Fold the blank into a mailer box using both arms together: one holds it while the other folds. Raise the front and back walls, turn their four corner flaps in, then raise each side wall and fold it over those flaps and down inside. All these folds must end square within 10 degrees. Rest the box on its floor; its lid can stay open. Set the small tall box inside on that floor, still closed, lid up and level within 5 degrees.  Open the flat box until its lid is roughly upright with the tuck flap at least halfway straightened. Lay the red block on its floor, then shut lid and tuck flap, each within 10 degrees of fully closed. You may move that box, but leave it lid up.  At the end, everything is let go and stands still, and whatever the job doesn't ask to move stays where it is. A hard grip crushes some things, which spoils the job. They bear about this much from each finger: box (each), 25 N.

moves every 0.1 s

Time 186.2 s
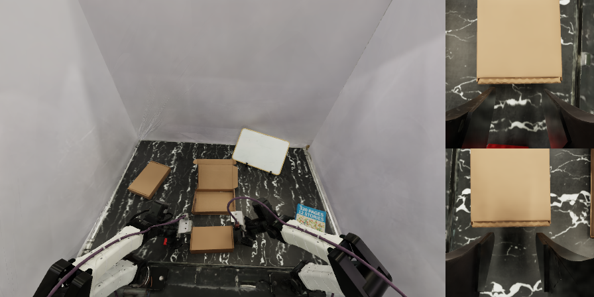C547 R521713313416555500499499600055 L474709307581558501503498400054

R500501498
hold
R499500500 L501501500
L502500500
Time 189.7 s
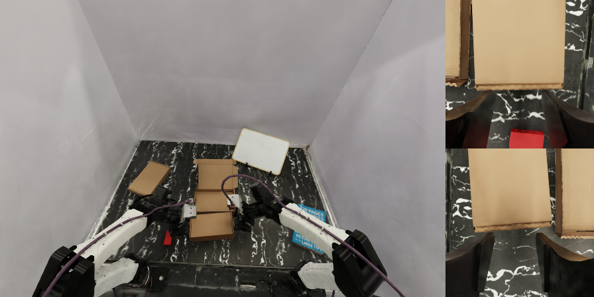C547 R519699325420559502503500600055 L475700318576565502506495400054

R494491529501496506500 L510478537505506491500
R495491530501495506500 L511476539506507490500
R495493525500496506500 L511477535505506490500
R495494528500496506500 L511478537504506490500
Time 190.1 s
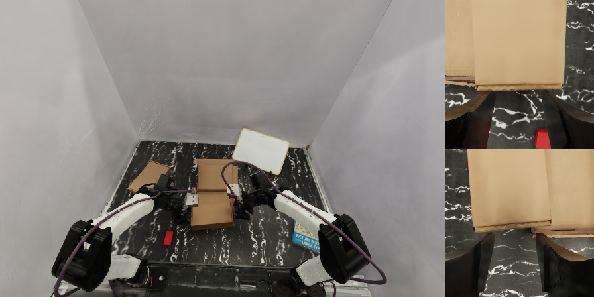C547 R520699336420559503503499600055 L475700329575566502506496400054

R495494528500496506500 L511479537504507489500
R495493523500496506500 L512479532503506489500
R495494524499496506500 L512480532503506489500
R495495518499496506500 L512480526503506489500
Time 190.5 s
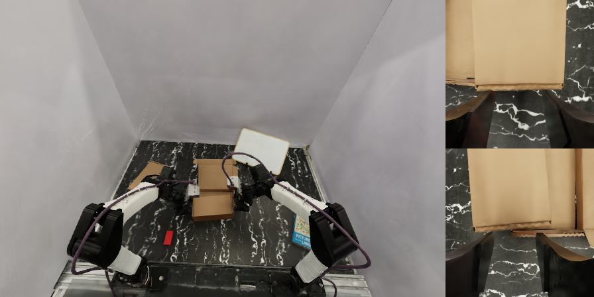C547 R520699345420559504504498600055 L476700339575567502505496400054

R495494520499496506500 L512479528503506489500
R495495514499496506500 L512479523503506489500
R494496509498496506500 L512481518502505489500
R494497506498496506500 L512482514502505489500
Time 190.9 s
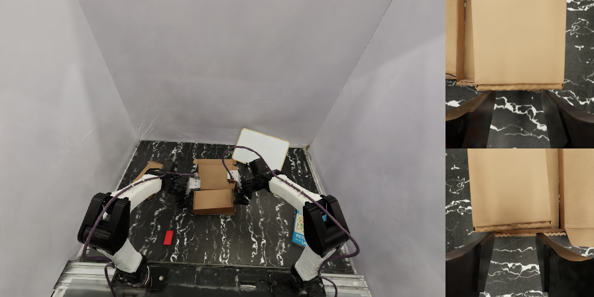C547 R520699353420560505504497600055 L476700347575567502505498400054

R494497505497496507500 L512483512501505489500
R494498504497496507500 L512483511501505489500
R494497502498496507500 L512482510502505489500
R494496500498496506500 L512481508502505489500
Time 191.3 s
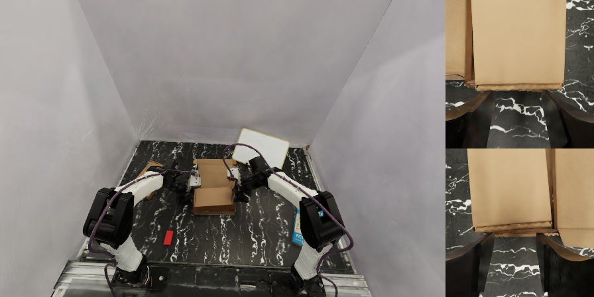C547 R521700356420560505504497600055 L476701350575567502504498400054

R494497499498496506500 L512483506502505489500
R494499499498496506500 L512485506501505489500
R494499497498496506500 L512485504501505489500
R495499495498496506500 L513484503501505488500
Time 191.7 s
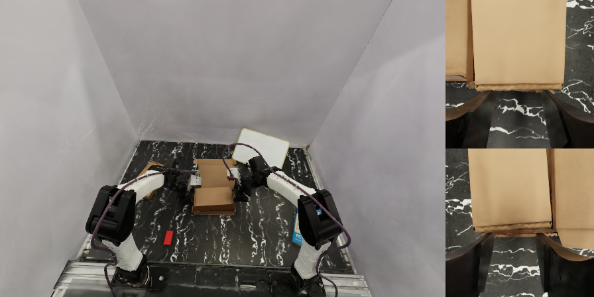C547 R521701357420560505504498600055 L476702351575567501504497400054

R494496495498496507500 L512482502502504488500
R494495496498496507500 L512480502502504489500
R494495495498497507500 L512481502502504489500
R494495496498497507500 L512481502502504489500
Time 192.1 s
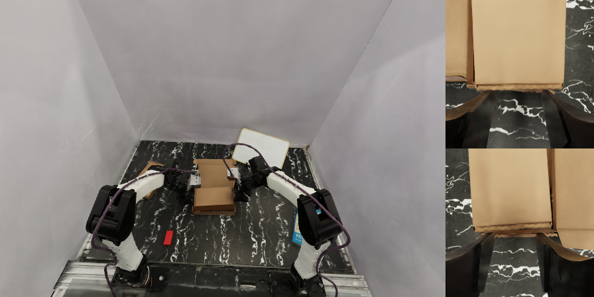C547 R521702357419559504504498600055 L476702352575566501504497400054

R494494495499497506500 L512482501502504489500
R494495495499497505500 L512484500501504490500
R494496495499497504500 L511487497500504492500
R494497495499498504500 L511489496499503493500
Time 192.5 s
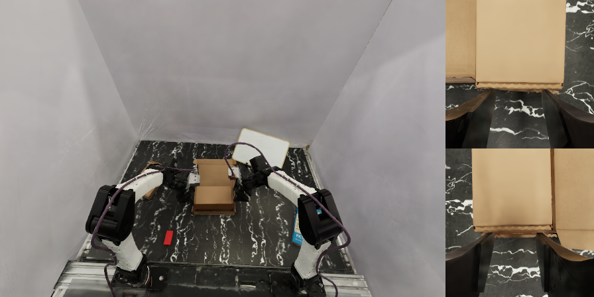C547 R521701357418558503503498600055 L476700353577564502503500400054

R494497495499498503500 L511491495499503493500
R494497495499498503500 L511492494498503493500
R494498495499498503500 L511492494498503493500
R494498495499498503500 L511492494498503493500
R494498495499498503500 L511492494498503493500
R494498495499498503500 L511492494498502493500
R494498495499498503500 L511492494498502493500
R494498495499498503500 L511492494498502493500
R494498495499498503500 L511492494498502493500
R494498495499498503500 L511492494498502493500
R494499496499498503500 L511493495498503493500
R494499497500499503500 L511494495498503493500
R494502497500499503500 L511496497498504493500
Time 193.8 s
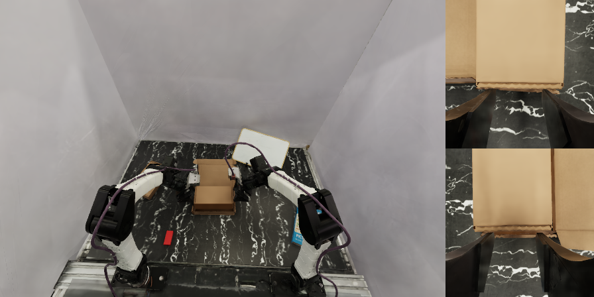C547 R521701357418557503503498600055 L476700353577563502502501400054

R494505497500500503500 L511498498499504493500
R495510497500500503500 L511502498498504493500
R495514496499500503500 L512504496498503493500
R495511497 L511502496498503493500
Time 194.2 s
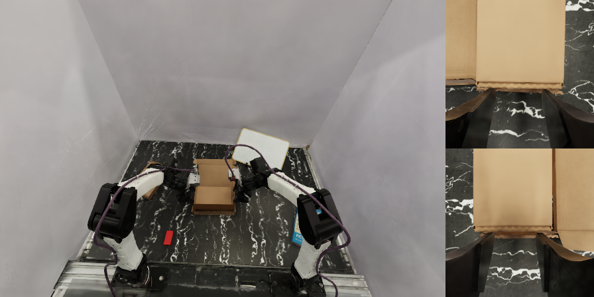C547 R521703357418557504503498600055 L476701354577563501501500400054

R495510498 L511503496498503493500
R494509497 L511504494498503493500
R495510497 L511506494498503494500
R495509496 L511505493498502494500
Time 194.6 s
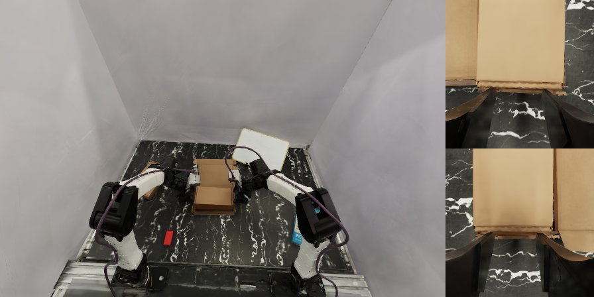C547 R521706357418557504504498600055 L476702355578563501500501400054

R495509496 L510507492498502494500
R494509495498499502500 L510509490497502494500
R494507494498499502500 L510508490496502494500
R494505494498499502500 L510506490496502494500
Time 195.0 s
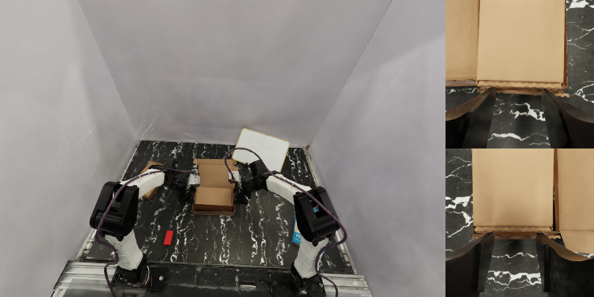C547 R521708357418557504504498600055 L476704355578563501500502400054

R494502494 L510504490496502494500
R494501494 L510503490497502494500
R494501494 L510503489497502494500
R494501494 L510503489497502494500
